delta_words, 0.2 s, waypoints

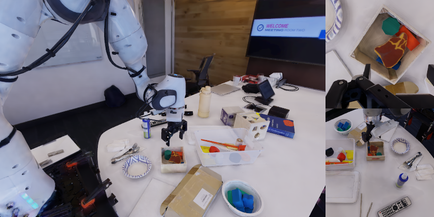R 52 519 638, 0 100 0, 80 0 60, 83. Camera 670, -1 46 89, 100 1 0

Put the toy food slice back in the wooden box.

R left 17 up 35 near 12 tipaway 0 open 1
